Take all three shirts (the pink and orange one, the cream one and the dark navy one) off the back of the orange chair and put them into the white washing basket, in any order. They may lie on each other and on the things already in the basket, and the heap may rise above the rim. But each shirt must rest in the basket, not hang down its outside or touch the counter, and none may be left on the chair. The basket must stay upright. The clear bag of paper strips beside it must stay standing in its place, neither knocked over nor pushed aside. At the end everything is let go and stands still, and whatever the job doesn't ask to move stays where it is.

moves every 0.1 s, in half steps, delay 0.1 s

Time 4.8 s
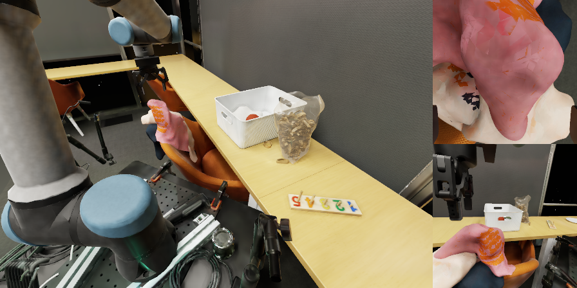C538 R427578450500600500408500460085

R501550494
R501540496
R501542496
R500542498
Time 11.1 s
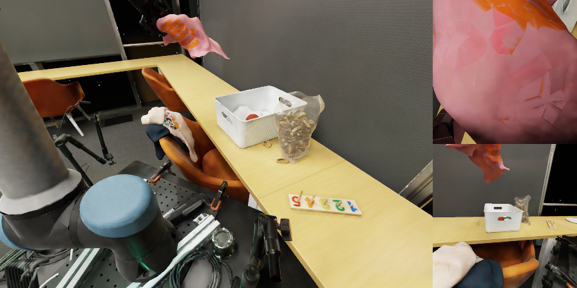C538 R457518460556577530451560436050

R679640549
R703652538
R664624525
R689638515
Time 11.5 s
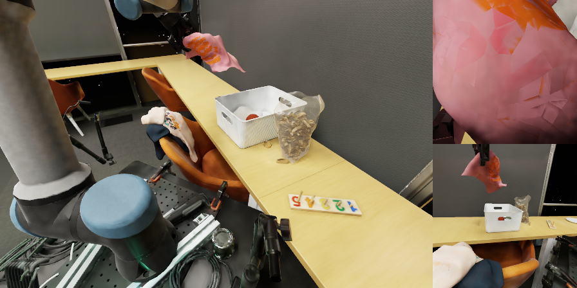C538 R482536467555579529450558436050

R703644500500500500490
R663616494
R675622481500500498490
R673620470501498496490
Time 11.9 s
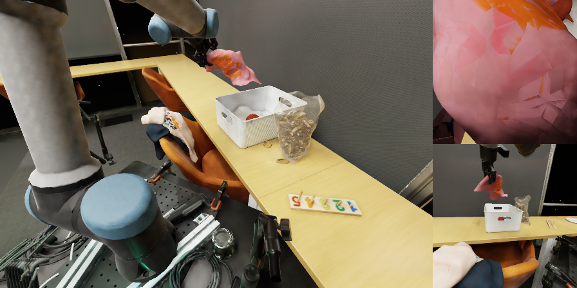C538 R504551467555578529450559436050

R671618461
R655606458
R620584462
R578558473
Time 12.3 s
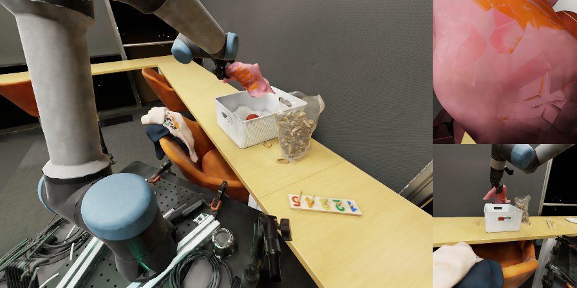C538 R523563463556577530451560436050

R545538482
R523524491
R512516494
R505512497
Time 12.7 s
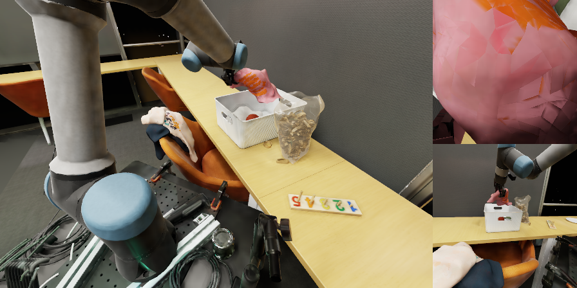C538 R528566461556577530451560436049

R502510498
R500510500
R500506500
hold
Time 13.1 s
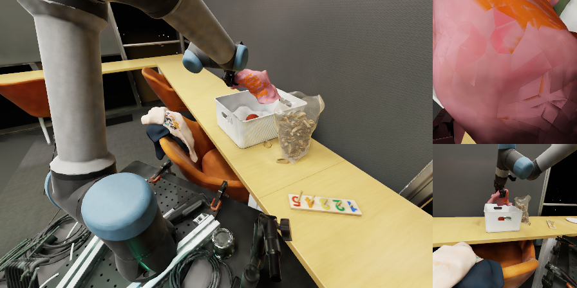C538 R529567461556577530451560436049

hold
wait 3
R502510498
R504522499
R507534497
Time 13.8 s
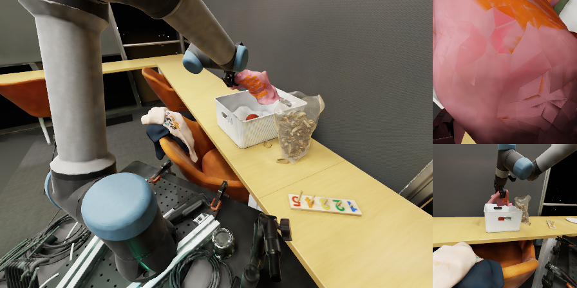C538 R529568461556578530451559436049

R509542496
R509546496
R510548494
R507540495
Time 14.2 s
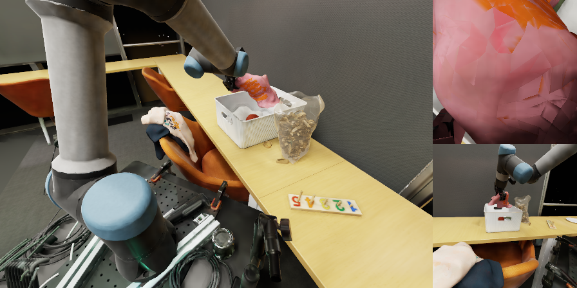C538 R530573460556577530451559436049

R509540496
R509540496
R509544496
R509546496
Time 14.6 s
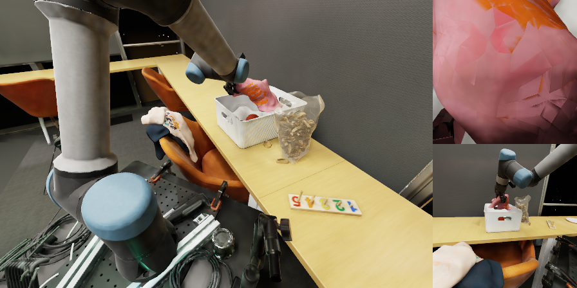C538 R531578460556577530451559436049

R509548496
R511548496
R509540496
R509540496
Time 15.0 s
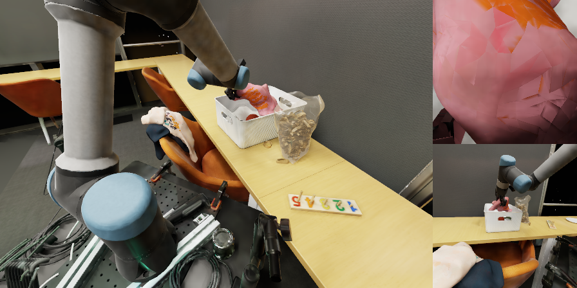C538 R532583459556577530451559436049

R509542496
R509544496
R509546496
R512548494
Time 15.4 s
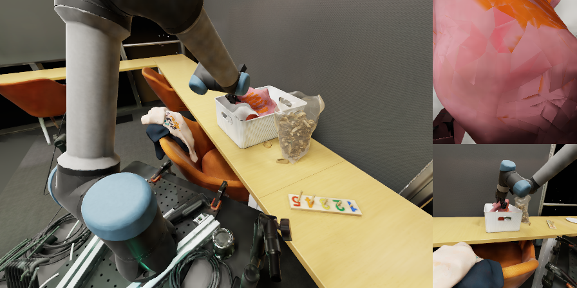C538 R533589459556577530451559436049

R512548494
R509540496
R507536495
R507534497
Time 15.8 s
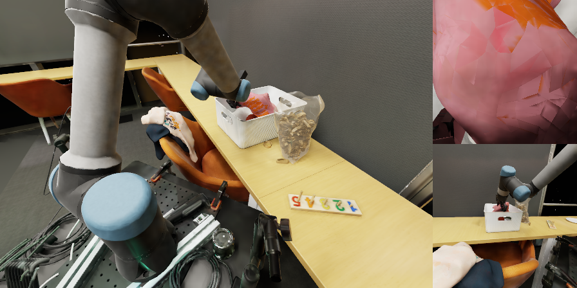C538 R534593458556577530451559436049

R505524497500500498523
R502516498500500498523
R500508498500500498523
R500502498500500498523
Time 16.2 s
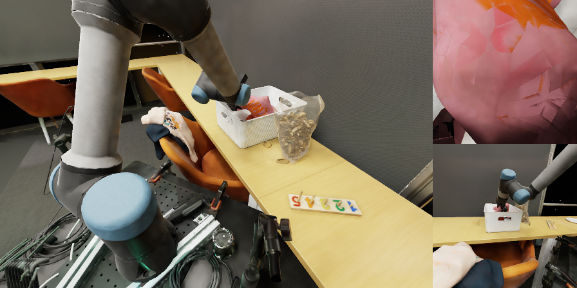C538 R535596458556577530452560436049

R498498498500500500523
R498496498500500500510
R489478493
R480460489
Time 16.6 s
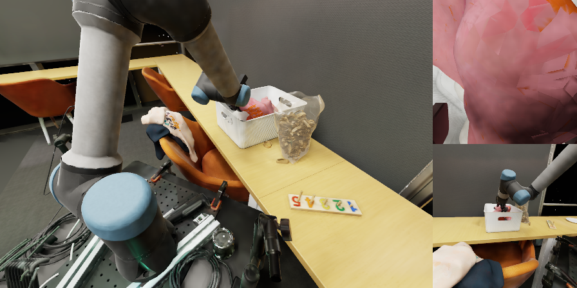C538 R535597458556577530452560436072

R467418482500500500513
R456382478500500500513
R446350486496502507513
R438330494493504515513
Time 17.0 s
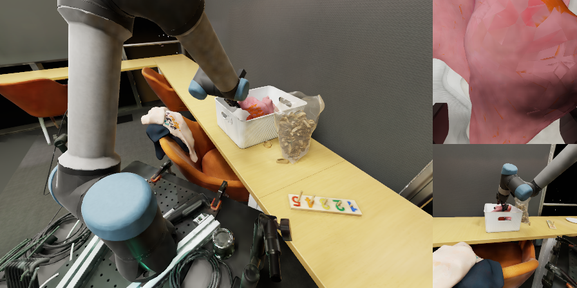C538 R532589456556577529452560436075

R449364499493504515506
R463400502495504511500
R475438500498502508500
R485466501
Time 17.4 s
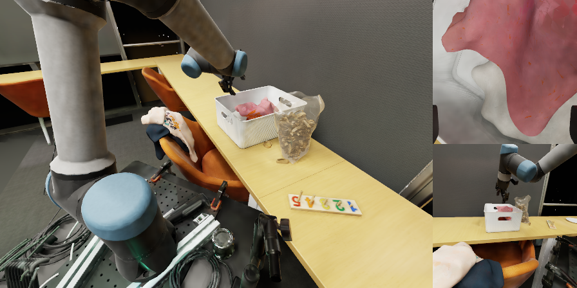C538 R526573455552581526447555435085

R491480502
R493486503
R495490503
R498494502
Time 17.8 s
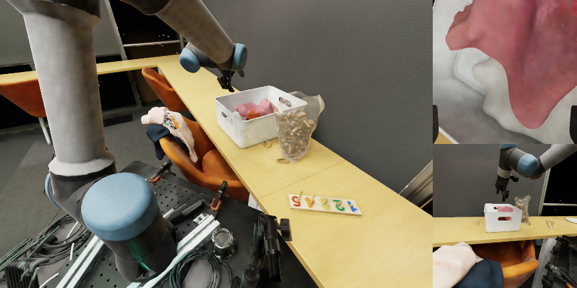C538 R525570455551582526446554435085

hold
hold
hold
hold
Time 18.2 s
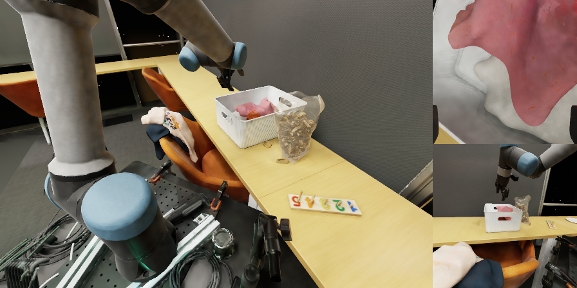C538 R525569456551582527447555435085

hold
hold
R502504500
R500504498
R500504498
R500504498
R500504498
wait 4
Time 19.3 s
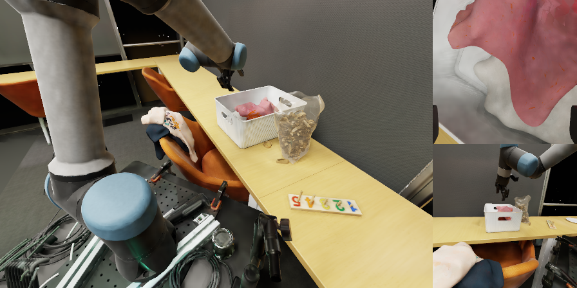C538 R525570456551582526447554435085

hold
R496504507
R479514522498500508500
R451532544497498520500
R414552571494496534500
R374570594491494549500
R333586609488496561500
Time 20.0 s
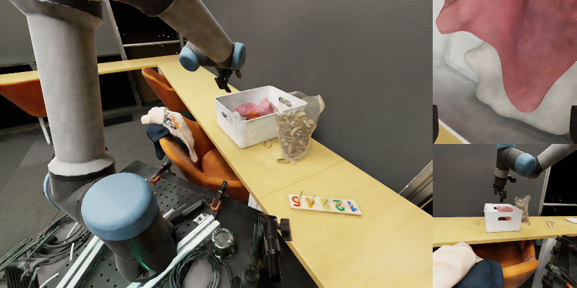C538 R520574460545585525443550434085

R295596615481498572500
R329574590485500558500
R302574584479504563500
R278572574472508567500
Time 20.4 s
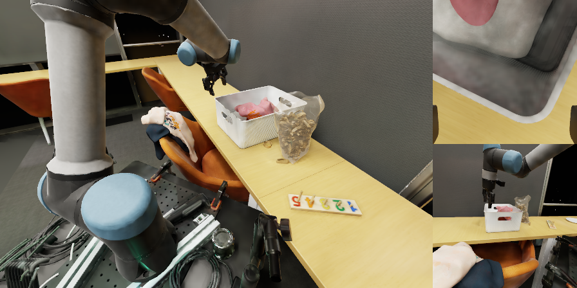C538 R500584472522596520434530431085

R243572566464512576500
R289554550470510561500
R274548538463514561500
R264538528457518560500
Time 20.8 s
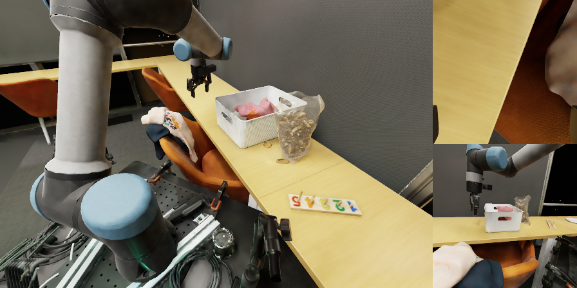C538 R474593480495600508427501432085

R248532518451522563500
R242522508447524562500
R254512501446524555500
R282504495448524548500
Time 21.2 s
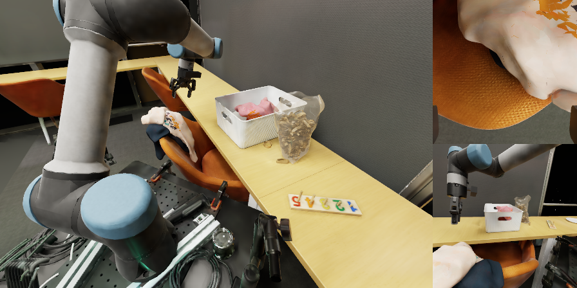C538 R446598483470595491425470440085

R319498493455520537500
R366496494465516527500
R413496496478510517500
R447496498488506509500
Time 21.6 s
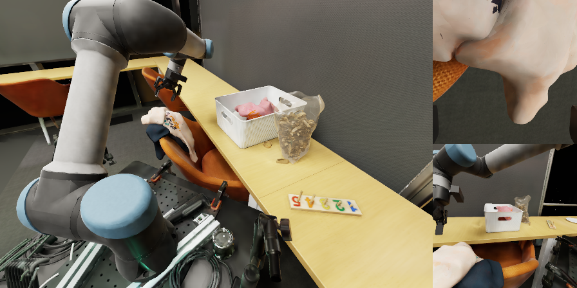C538 R423598482453585477428448455085

R471496500495502505500
R484496500
R490496500
R492496500
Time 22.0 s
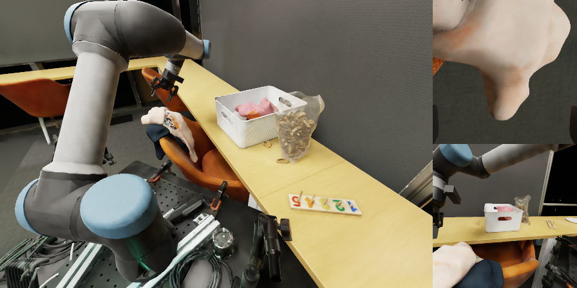C538 R419598482450583475429444458085

R494498501
R496498501
hold
hold
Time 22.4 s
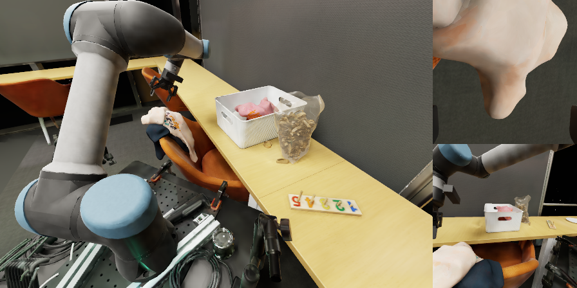C538 R418598482450583475429444458085

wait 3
R494510501498502498500
R487520501
R479528501499504496500
R475534502499504494500
R471538502499504494500
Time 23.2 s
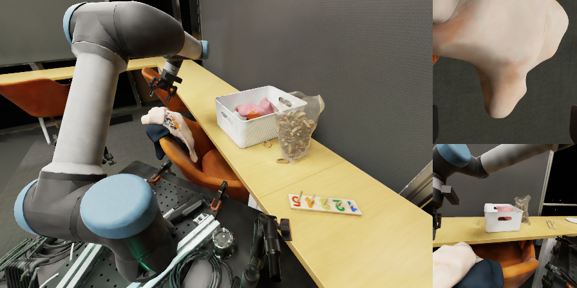C538 R416600482451583475428445459085

R469540501499504494500
R473536502499504494500
R474538498499502496490
R474540496500502498490
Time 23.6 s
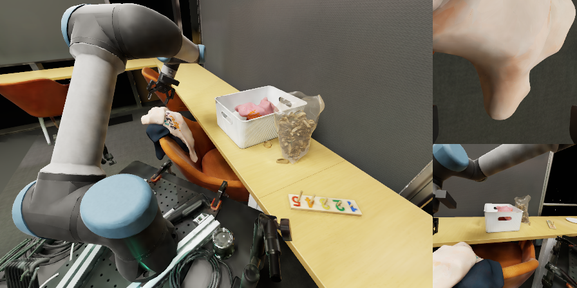C538 R413604482452584476426446460085

R475542494500500498490
R475544494
R473544494500500500495
R473544494
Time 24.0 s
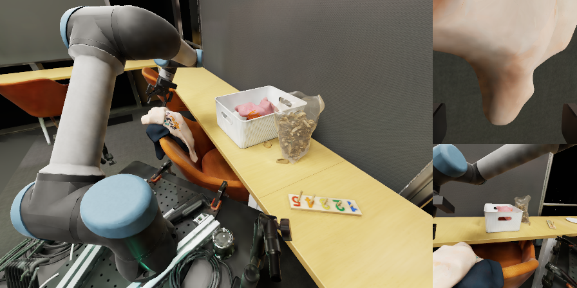C538 R410609482453585476425447460075

R475540494
R475540492
R478542491
R476544488
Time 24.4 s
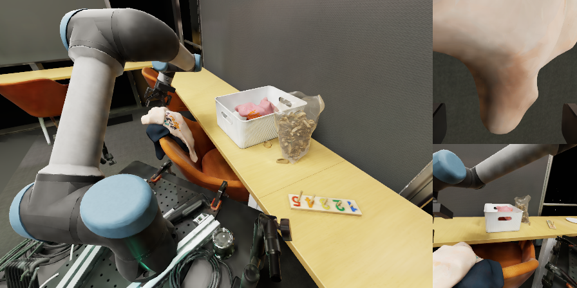C538 R407613481453585476425447460075

R476544486
R476546486
R476546486
R476546486
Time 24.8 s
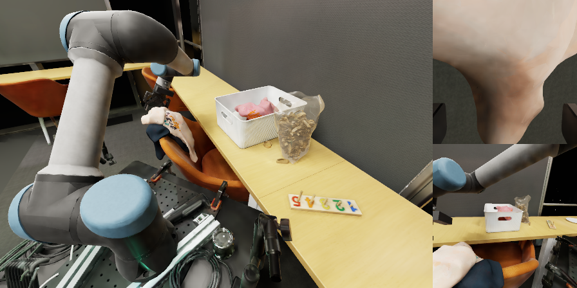C538 R404618480453585476425447460075

R478540487
R480534487
R484530490
R488522491500500500460
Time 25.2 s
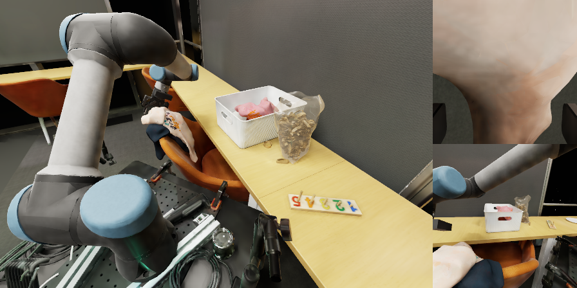C538 R402622479453585476425447460075

R493516494500500500460
R495510495500500500460
R497506497
R498504498500500500460
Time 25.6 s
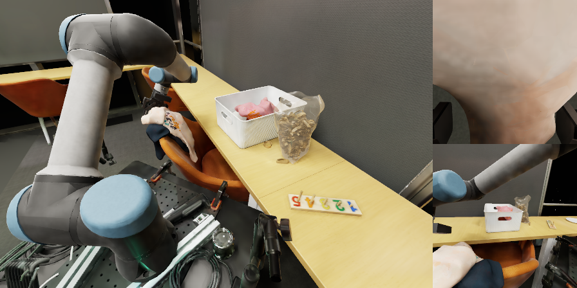C538 R401624478453585476425447460053

R498504498500500500460
R498502498498500500460
R500502498498500500460
R500502498498500500460
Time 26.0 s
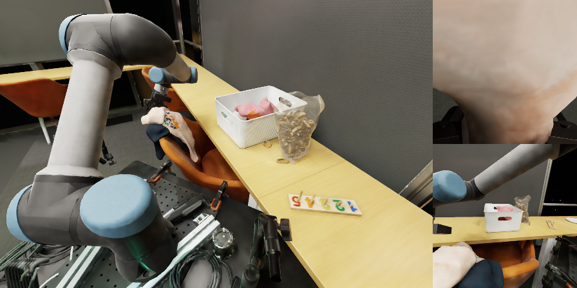C538 R401624478453585476425447460040

R500500500500500500460
hold
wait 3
R511466505
R523434507
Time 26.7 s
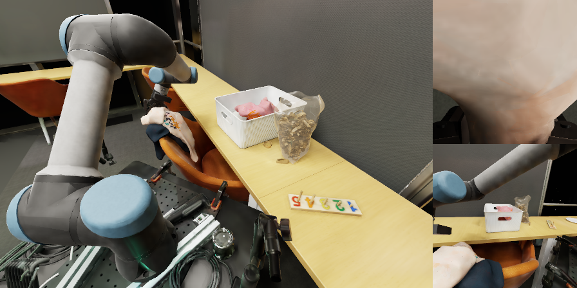C538 R401625478453585476425447461040

R529390509
R532354512
R526326510
R519356508
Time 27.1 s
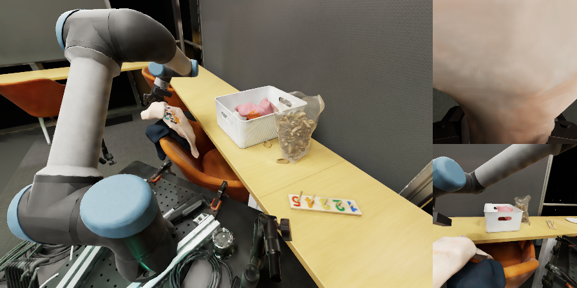C538 R403615479453585475425447461040

R513346505
R509338504
R508320502
R508354502
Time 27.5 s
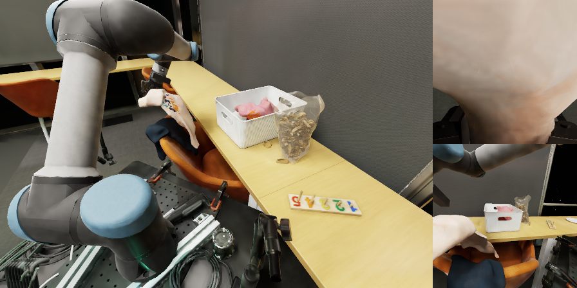C538 R404595479453584475425447461040

R506344501
R506338501
R506320501
R506354501
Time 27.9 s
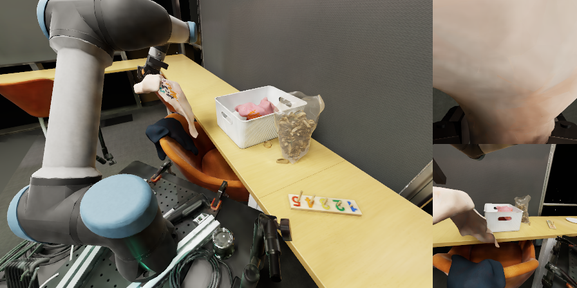C538 R405577479453584475425447461040

R506344501
R512338503509502496490
R518322504518504494490
R518356504517504496490
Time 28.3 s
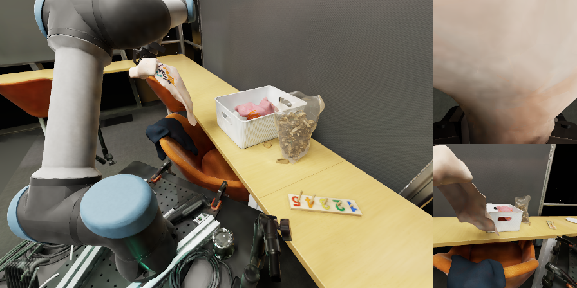C538 R405559480453585476425448460040

R531350509530508493490
R544344514542512489490
R568336507553516485490
R560368506544514488490
